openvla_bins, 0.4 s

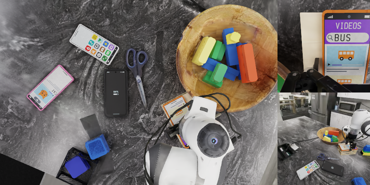R 151 98 907, -1 -1 100, -89 46 0, 88. Camera 972, 0 1 -100

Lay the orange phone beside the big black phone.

128 128 128 128 128 128 242
